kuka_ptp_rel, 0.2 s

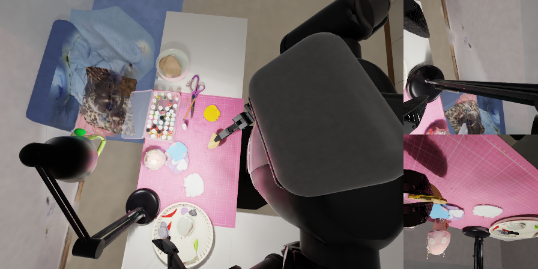R joints 59 -38 21 -132 92 6 6, 169 -79 76, 67 51 -54, 42 34 84, 10. L joints 19 10 28 -154 -14 74 -56, 380 331 238, 78 -23 -58, -28 -96 0, 92. Camera 225 61 882, 2 -19 -98, -100 -8 0

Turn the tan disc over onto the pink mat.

R: PTP_REL {A1 -1.28, A2 0.29, A3 0.15, A4 -0.44, A5 -0.49, A6 -0.58, A7 2.03}
R: GRIP(0.0)
